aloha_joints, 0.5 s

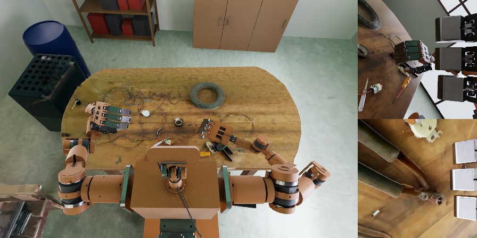R joints 131 -42 -146 -91 -13 -31 55, 415 -193 32, 9 -5 -99, -97 -22 -8, 57, tips -132 -50 134, -159 -115 132, -135 -143 129, -112 -169 117. L joints -135 -69 -83 31 -149 -142 -75, 387 312 275, 15 -63 -77, 25 -73 64, 35, tips -135 63 125, -133 105 123, -108 131 123, -81 152 113. Camera -196 -31 1283, 53 3 -85, 1 -100 -3
[-2.351, -1.197, -1.453, 0.548, -2.602, -2.470, -1.311, 0.29, -0.135, 0.063, 0.125, -0.133, 0.105, 0.123, -0.108, 0.131, 0.123, -0.081, 0.152, 0.113, 2.284, -0.734, -2.550, -1.582, -0.229, -0.548, 0.967, 0.50, -0.132, -0.050, 0.134, -0.159, -0.115, 0.132, -0.135, -0.143, 0.129, -0.112, -0.169, 0.117]

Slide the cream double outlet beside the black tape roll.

[-2.351, -1.197, -1.453, 0.548, -2.602, -2.470, -1.311, 0.28, -0.135, 0.064, 0.124, -0.133, 0.105, 0.122, -0.108, 0.131, 0.123, -0.081, 0.152, 0.113, 2.312, -0.754, -2.564, -1.533, -0.235, -0.610, 0.985, 0.49, -0.132, -0.051, 0.133, -0.159, -0.115, 0.132, -0.136, -0.143, 0.129, -0.113, -0.170, 0.116]
